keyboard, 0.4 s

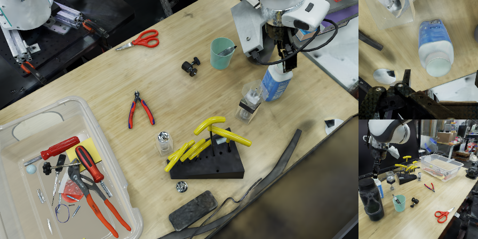R 272 639 503, 30 95 2, -11 2 99, 85. Camera 823, 1 89 45, 100 -1 0

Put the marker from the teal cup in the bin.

> a66 f8 w58 e14 l1 x45
